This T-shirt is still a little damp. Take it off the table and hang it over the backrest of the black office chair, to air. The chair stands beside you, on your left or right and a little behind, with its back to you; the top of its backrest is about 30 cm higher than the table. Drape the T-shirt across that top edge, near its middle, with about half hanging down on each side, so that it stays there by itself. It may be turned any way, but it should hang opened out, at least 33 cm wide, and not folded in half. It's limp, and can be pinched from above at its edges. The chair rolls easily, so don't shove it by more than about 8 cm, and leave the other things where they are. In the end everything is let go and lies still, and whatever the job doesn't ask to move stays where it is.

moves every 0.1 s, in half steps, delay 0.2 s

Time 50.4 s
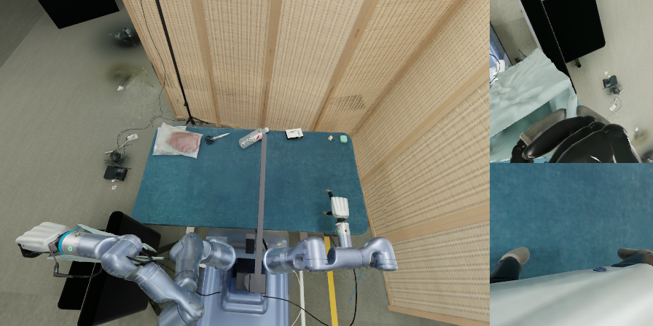C563 R610790339465582545509455589100e626718266 L360678267473596511413471539009e464668228

L500502504
hold
hold
hold
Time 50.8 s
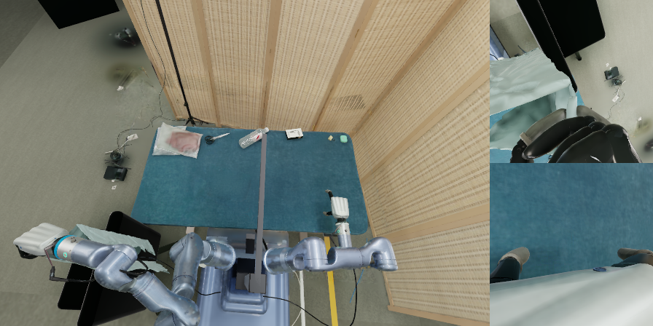C563 R610790339465582545509455589100e626718266 L360679268474596513413471540009e461670225

hold
hold
hold
hold
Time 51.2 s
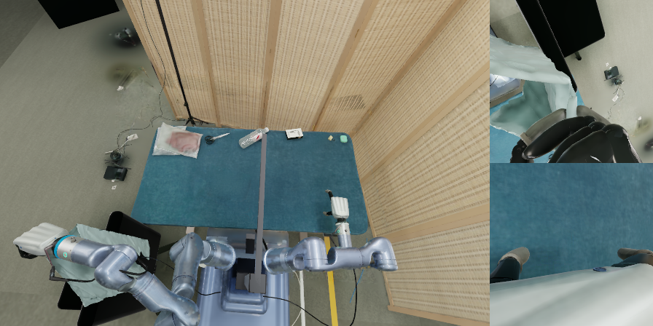C563 R610790339465582545509455589100e626718266 L360679268474596514414471541009e461670225

hold
hold
hold
hold
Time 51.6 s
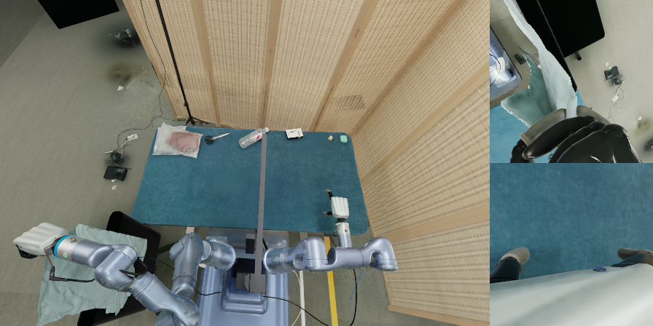C563 R610790339465582545509455589100e626718266 L360679268474596514414471541009e461670225

hold
hold
hold
L496498510496498502496
